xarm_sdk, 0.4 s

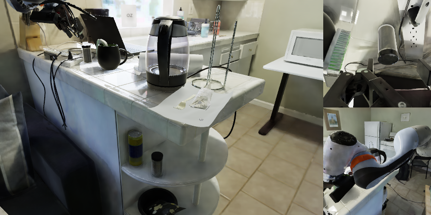R 661 551 136, 55 9 -83, -16 99 1, 68. Camera 28 -373 281, 75 50 -43, 57 -82 3
arm.set_servo_cartesian([661.0, 550.6, 136.1, 179.5, 33.9, -171.1])
arm.set_gripper_position(660)

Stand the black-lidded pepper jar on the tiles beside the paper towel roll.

arm.set_servo_cartesian([666.6, 552.9, 138.7, 179.9, 34.9, -170.8])
arm.set_gripper_position(665)
